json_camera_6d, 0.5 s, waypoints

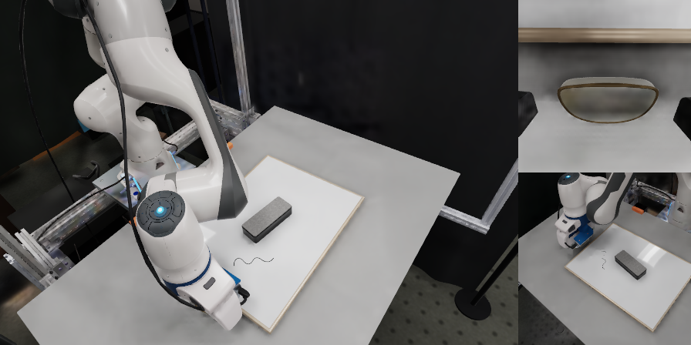R -113 256 673, 9 71 70, 76 40 -51, 79. Camera 667, -9 -71 -70
{"arm": {"position": [-0.113, 0.256, 0.673], "rotation": [0.642, -0.574, 0.508, 0.762, 0.403, -0.507], "gripper": 0.079}}

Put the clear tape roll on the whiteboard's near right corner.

{"arm": {"position": [-0.111, 0.263, 0.679], "rotation": [0.641, -0.577, 0.506, 0.762, 0.399, -0.510], "gripper": 0.040}}
